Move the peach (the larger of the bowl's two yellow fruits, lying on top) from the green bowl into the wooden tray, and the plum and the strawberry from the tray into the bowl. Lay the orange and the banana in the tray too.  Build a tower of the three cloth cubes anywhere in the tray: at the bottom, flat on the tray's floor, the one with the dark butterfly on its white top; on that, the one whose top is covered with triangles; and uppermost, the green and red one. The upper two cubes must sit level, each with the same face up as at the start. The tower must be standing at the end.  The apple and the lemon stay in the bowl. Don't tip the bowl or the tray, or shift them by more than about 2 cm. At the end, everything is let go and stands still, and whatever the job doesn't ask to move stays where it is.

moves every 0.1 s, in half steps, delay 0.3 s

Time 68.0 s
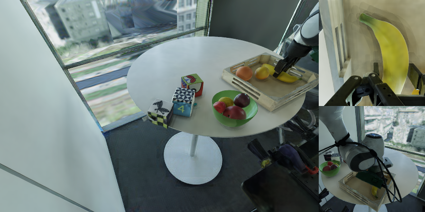C545 R634616407493599514411500454049e645467320

R371428422494482497537
R347450416494480497526
R335468416494478497517
R332478418494478497507
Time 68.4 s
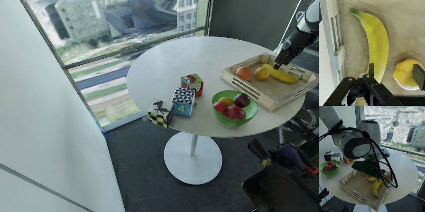C545 R623603403493599514413500450071e640461311

R334484421493476495500
R335486427494476494500
R337486431494474494500
R336486434494472494500
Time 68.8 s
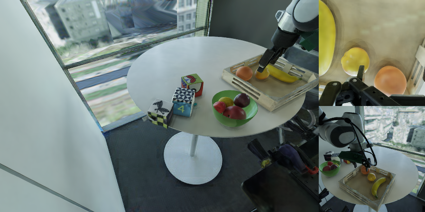C545 R597599391493599510420500440088e632457304

R335484439493470492500
R331484444493470492500
R326486449494470494500
R320490450493472495500
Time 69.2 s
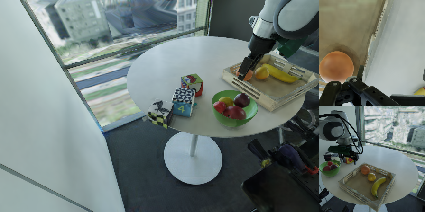C545 R572598379494600507430501428088e625457301

R317496449491472496500
R316500450491472496500
R314502451489474497500
R312502452489474497500
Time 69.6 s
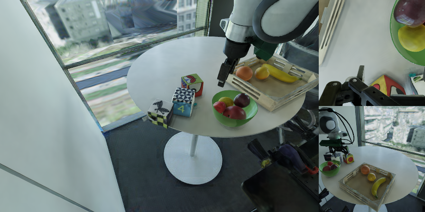C545 R547594369497600506443503418088e619458302

R310504451488476495500
R310504451490478494500
R319506455491482496500
R331508460491486496500
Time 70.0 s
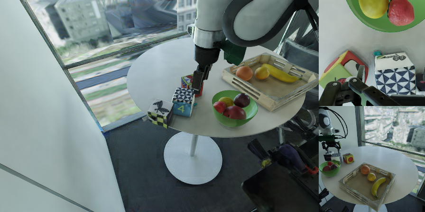C545 R521592359498600504455503411088e610463308

R365510475494490497500
R396512489494494497500
R435514503495498496500
R463514512
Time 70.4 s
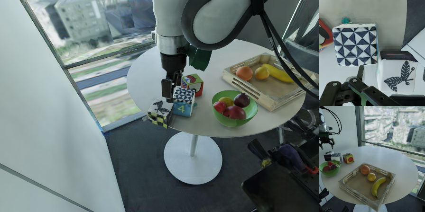C545 R498591349499600502464501407088e600470313

R479512515
R486510513
R489508509
R490506506
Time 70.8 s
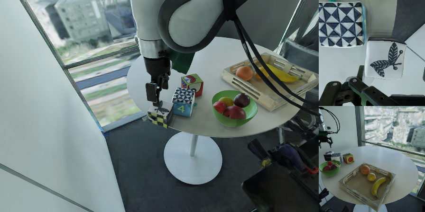C545 R491592349499600500466500406088e595475316

R492506502
R496504500
hold
hold
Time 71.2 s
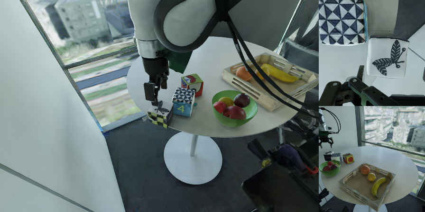C545 R490593350501600500465500406088e594476317

R503496501
R503496501
R504496500
R504498500
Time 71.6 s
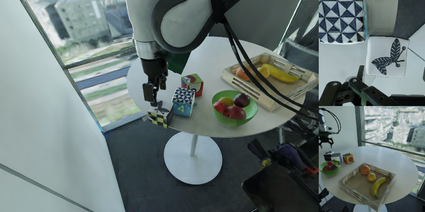C545 R489593350501600499465499406088e593477317

R504498500
R504498500
R504498500
R504518502500506500500
R503536505500512500500
R502564503500512500500
R497588499499508503500
R493590495
R490582494
R492562493
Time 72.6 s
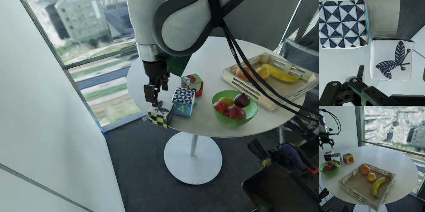C545 R491598351502600500460501408088e592479318

R494544494
R494526494
R493514495
R493510495
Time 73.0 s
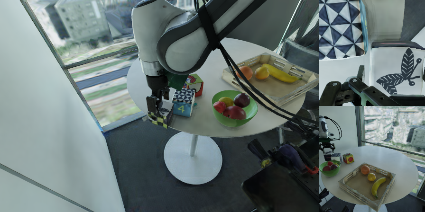C545 R491608351502600499460500409088e589483320

R493508495
R493508495500500504460
R493508495500500504460
R497508495499500503460
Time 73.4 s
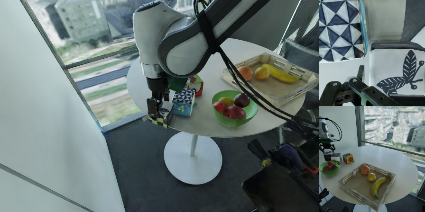C545 R491609351502600499459500409088e589484321

R500508496501500502460
R501506497500500500460
R501506497500500500460
R501504497500500500460
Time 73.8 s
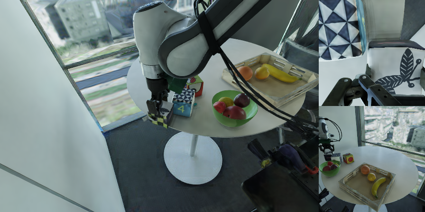C545 R490610351500600499459500409069e589484321

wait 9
R494484494
R488468491
R476424486499502498490
R465382483499504498490
R471336489499510498490
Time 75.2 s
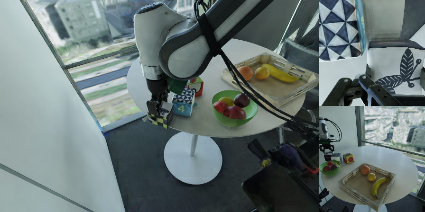C545 R489610350500600500460500409069e589483320

R484306496499514498490
R535316512499516498490
R579338524499518498490
R635384537498520497490
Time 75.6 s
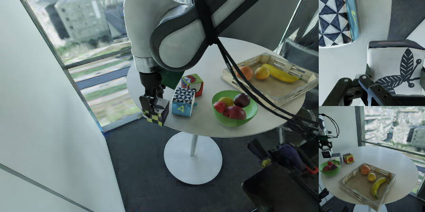C545 R485596348499600500457500410069e591479317

R675424541498522497490
R700456541498522497490
R703474539497522499490
R701480535500522500490
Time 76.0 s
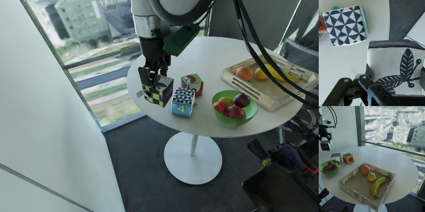C545 R496578353500600500446500416069e600468309

R699482535501522502490
R694482535503522501490
R691480534504524502490
R687480534504524502490
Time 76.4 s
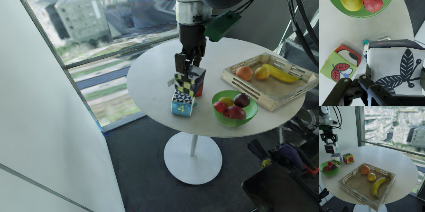C545 R525578362501600498435499424069e612459301

R684480534504522502490
R682482535504520502490
R679482537504520502490
R675486537504520502490
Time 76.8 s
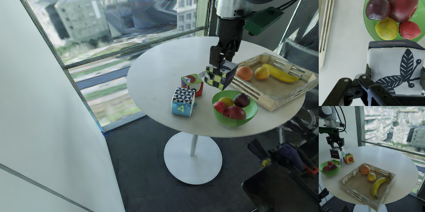C545 R553579369501600498424500435069e620454291

R671490539502518503490
R662514540502516503490
R654534542502514503490
R622572535502510503490
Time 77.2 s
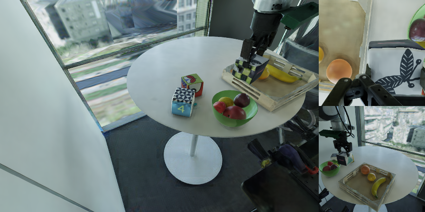C545 R582580376502600498415501447069e625452285

R593602529501506502490
R552610521
R519608517
R500584516
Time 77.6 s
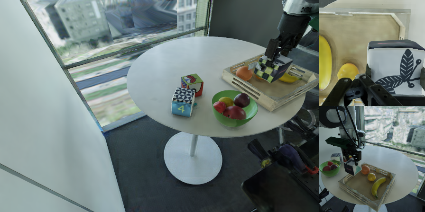C545 R605588381501600500410501456069e628453289

R493562516
R495538515
R496522514
R497508515
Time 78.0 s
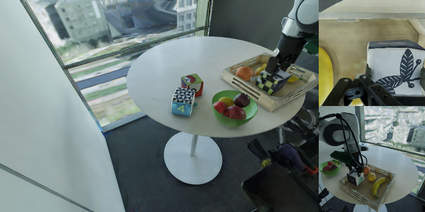C545 R608604380501600499411500455069e629456300

R497498515
R497494515
R497494515
R497494515
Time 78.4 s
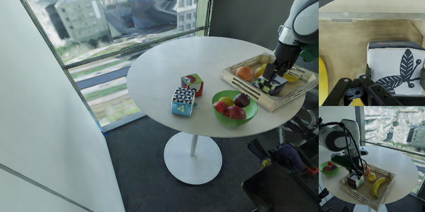C545 R608608380501600499411500455069e630457304

R497494515
R496494514501500502519
R498494513501500502519
R499496510501500502519
R499498505498500501512
hold
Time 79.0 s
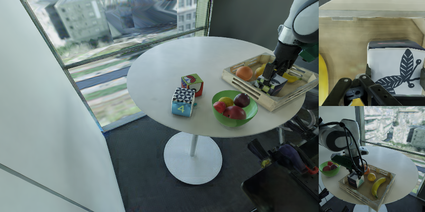C545 R608607381501600500411500455076e630457304

hold
R498502497
R500500496
R500498496
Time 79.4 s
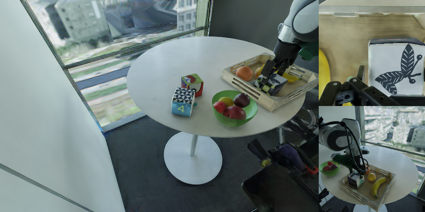C545 R607607382500600500411500455088e630457305

hold
hold
hold
hold
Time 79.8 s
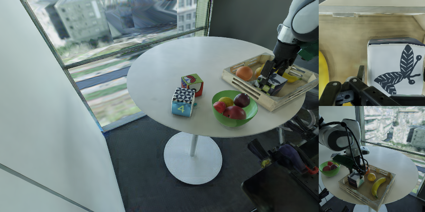C545 R607607382500600499411500455088e630458305

hold
R500484500
R500470500
R502450499
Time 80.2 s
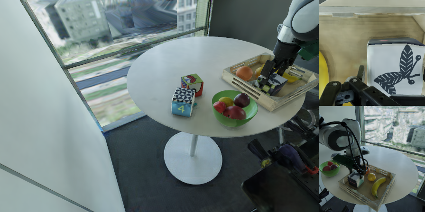C545 R607607382500600499411500455088e630458305

R502434499
R482428492503496498500
R457430486503494498500
R408444473503484498500
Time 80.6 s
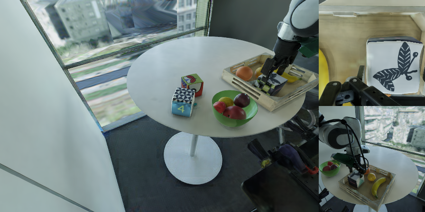C545 R607603382499600498411499455088e629457302

R368458464502476499500
R337474459502466499500
R323484455502462499500
R321492459502458499500
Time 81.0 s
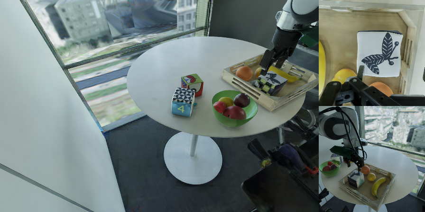C545 R596595380500600499415499448088e627454296

R321498463500454500500
R321504468499452498500
R320508473501450497500
R318512474501450497500
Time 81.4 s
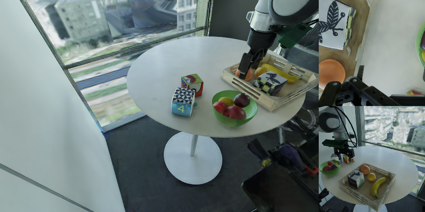C545 R568592372499600499429499429088e622455295

R315514476499452498500
R325514477499460498500
R332514482499468498500
R368516492501478497500
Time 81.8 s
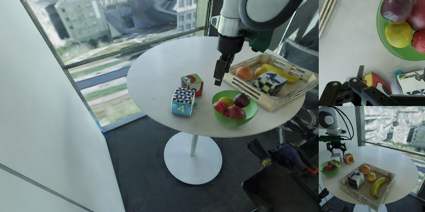C545 R541591366499600499451499413088e616458301

R399516497502488499500
R440516505503496498500
R469514511
R488510512
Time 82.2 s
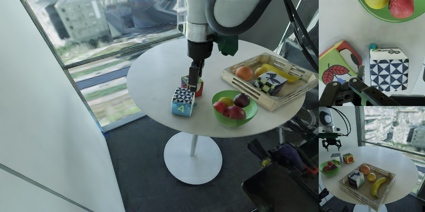C545 R520591361499600498466498406088e609463308

R494508510504502495500
R498506508504502495500
R498508508505502497500
R496508505
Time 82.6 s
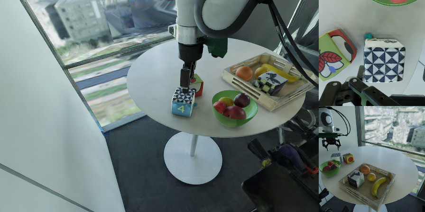C545 R516592362499600497467497406088e606466311

R498506504
R498504504
hold
hold
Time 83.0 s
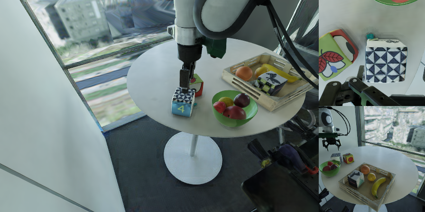C545 R516592362500600499467499406088e606466311

hold
hold
hold
hold
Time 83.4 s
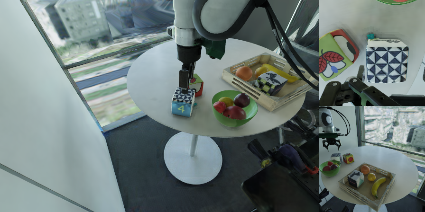C545 R516593363501600499466500406088e605467312

R488516507
R477534516500498500500
R477564516
R479588512498498501500
R487588505
R490578503
R496554500
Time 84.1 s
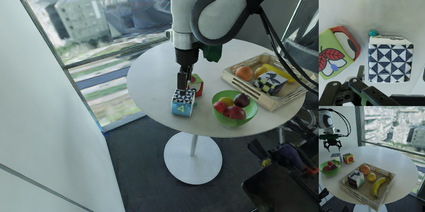C545 R514598364501600500467501405088e603470315

R497534499
R498516501
R498504501
hold
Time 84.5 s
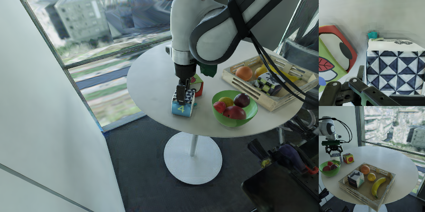C545 R514610364500600499468499405088e599475319

hold
R499498503500500500460
R499498503500500500460
R501498502500500500460
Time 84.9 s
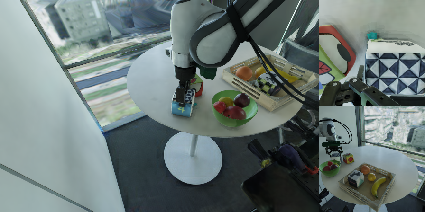C545 R514610364500600499468499405088e599475320

R502500499500500500460
R502500499500500500460
R502500499500500500460
R502482499
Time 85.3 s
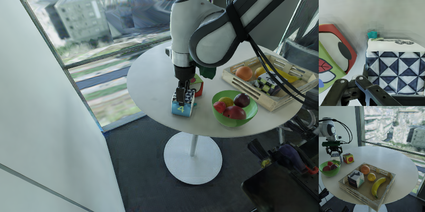C545 R513610364500600499468499405076e599475320

R502464499
R503424498
R505384497
R523344496496506498490
R540320497496512498490
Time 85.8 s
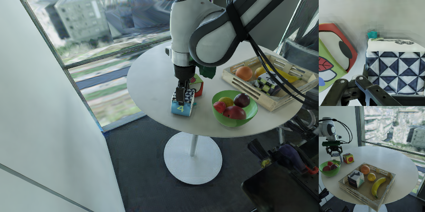C545 R513608365499600500468500405076e600474318

R584332502496518498490
R619354505497522499490
R661408506497528499490
R688452504496532498490
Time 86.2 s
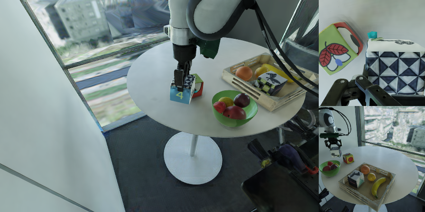C545 R514586367500600501461500408076e606466310

R701490503496536498490
R701508503496538498490
R695514504498538501490
R688516504501540502490
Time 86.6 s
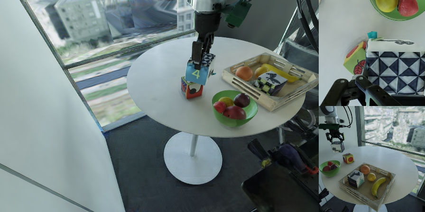C545 R536575373500600500445500417076e615458299

R686514505502538503490
R683514504502538503490
R681514505502536503490
R678514507502534503490
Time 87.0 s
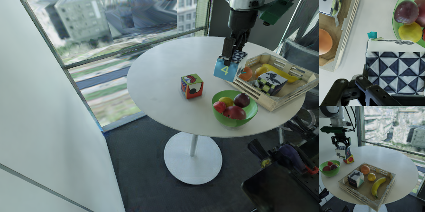C545 R564578377502600499427500431076e622454291

R664512506502526503490
R646512505500522504490
R611508500500514504490
R581506496500508504490
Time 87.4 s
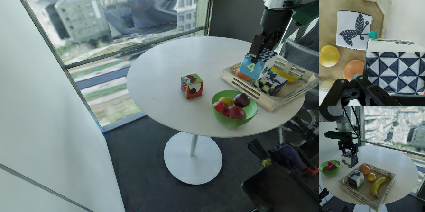C545 R592580381502600499415501447076e627452287

R542502492
R516500488
R504498486
R501498486
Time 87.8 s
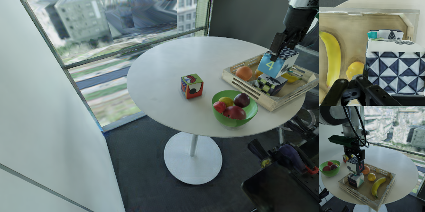C545 R607582383501600498411501454076e629452286

R501498486
R502498487
R502496492
R501498495
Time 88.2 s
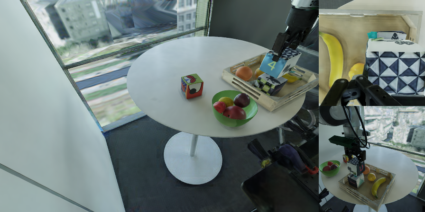C545 R608582383501600499411500454076e629452285

hold
hold
hold
hold
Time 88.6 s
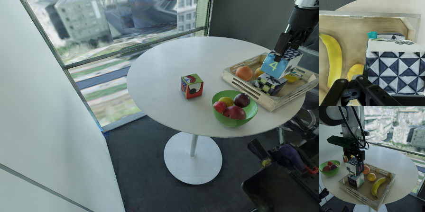C545 R608582381500600499412499453076e630452284

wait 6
R499510505
R498520508
R499528505
R499532503
R502530499
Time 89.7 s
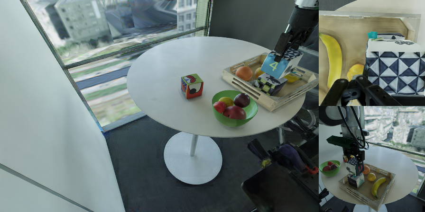C545 R608582381500600500412499453076e629452284

R502526496
R503518498
R503510498
R503506501
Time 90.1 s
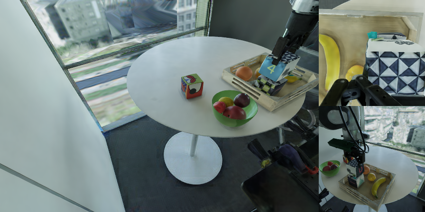C545 R608586382499600499412499453076e629452287

R503504501
R503504501501502497514
R502504499501502497513
R502502499501502497513
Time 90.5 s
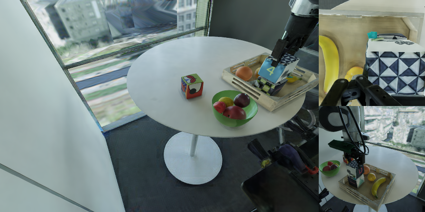C545 R608587381499600499412499453076e629452287

R503502498501502497506
hold
hold
hold
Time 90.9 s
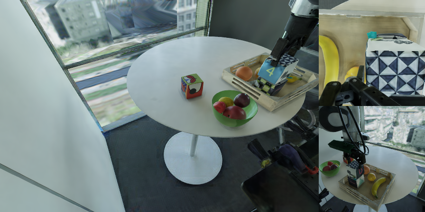C545 R608587381499600499412499453088e629452288

hold
hold
hold
R500486500
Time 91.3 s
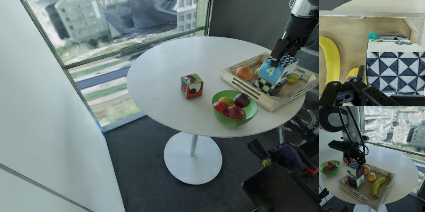C545 R608587381500600499411500454088e629452287

R500472500
R500454500
R500436500
R484420500
R466408501
R417426505497504502500
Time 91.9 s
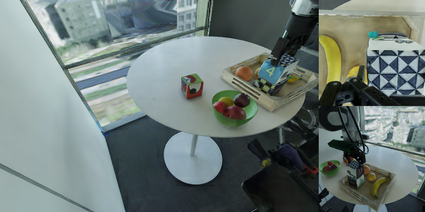C545 R608585382500600500411500454088e629452285

R373448505497506502500
R336482508495510503500
R319510511493512504500
R314532518492516502500
